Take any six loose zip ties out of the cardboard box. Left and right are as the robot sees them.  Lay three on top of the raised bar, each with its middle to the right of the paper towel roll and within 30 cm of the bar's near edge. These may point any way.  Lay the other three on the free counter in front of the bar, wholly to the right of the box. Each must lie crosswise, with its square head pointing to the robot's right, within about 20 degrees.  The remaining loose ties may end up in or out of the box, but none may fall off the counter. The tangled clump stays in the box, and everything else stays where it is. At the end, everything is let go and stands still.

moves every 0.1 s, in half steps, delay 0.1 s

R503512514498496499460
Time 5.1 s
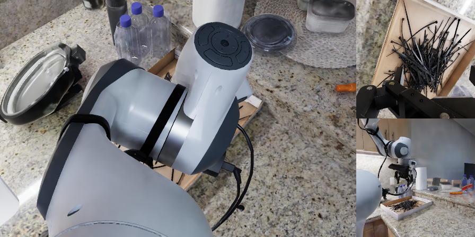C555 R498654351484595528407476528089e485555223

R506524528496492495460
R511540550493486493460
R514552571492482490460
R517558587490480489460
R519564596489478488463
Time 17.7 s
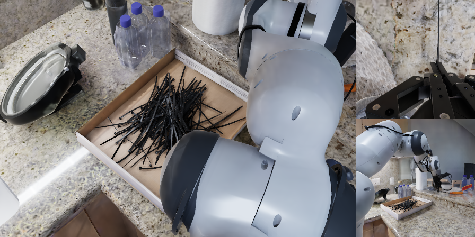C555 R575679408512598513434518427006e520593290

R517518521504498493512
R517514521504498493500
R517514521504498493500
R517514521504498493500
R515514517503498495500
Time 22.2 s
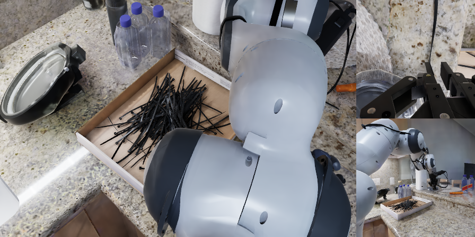C555 R564673411513598513435518426018e516590290

R405504496497508505500
R408502495497508505500
R408500495498508503500
R407500497498508503500
R407500497498508503500
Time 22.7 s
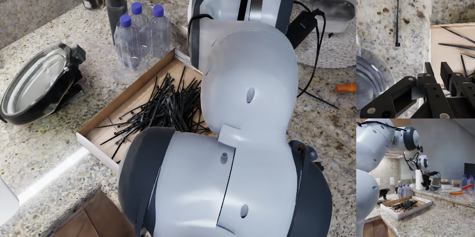C555 R546674411510599510433515428018e510587290

R407502497498508503500
R408506498498506503500
R410510499497506505500
R412514500497508505500
R412520503497508505500
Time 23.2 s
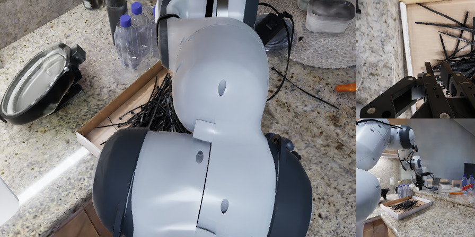C555 R528675411508599508431511429018e504584289

R412524503497508505500
R411528505497508505500
R413532506497508505500
R414536508497508505500
R412540510498508506500
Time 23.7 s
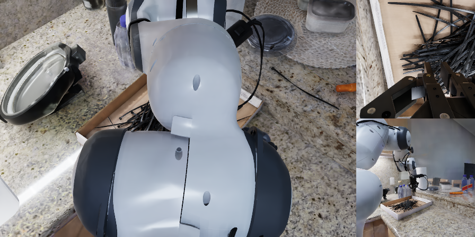C555 R511679410506600504429507430018e499584290

R413542513498508506500
R414544516498508506500
R414548518498508506500
R419548522498508506500
R440540523500508504500
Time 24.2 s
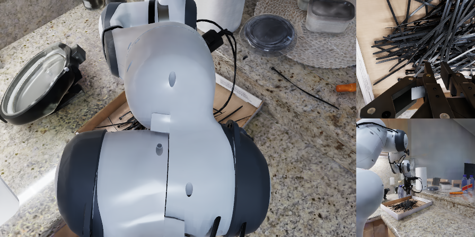C555 R495686408503600501427503431018e495586292

R455540526502508504500
R464538529502508504500
R470538531504506505500
R471538534504506505500
R474532536505506503500
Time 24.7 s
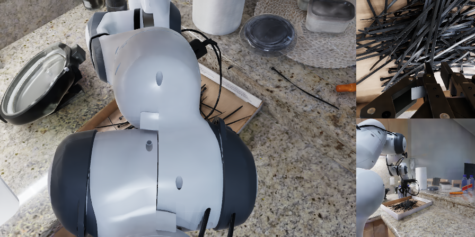C555 R486692406502600498426500433018e493588294

R478530538507506504500
R481528540508504503500
R483528541508504503500
R484528540508504503500
R484528540508506503500
